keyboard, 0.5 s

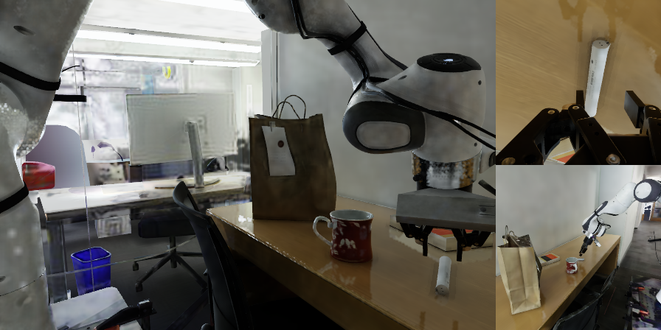R 340 230 560, 25 89 38, -85 1 52, 48. Camera 297, 0 12 99, 100 3 0

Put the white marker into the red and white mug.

> d2 f22 i1 l1
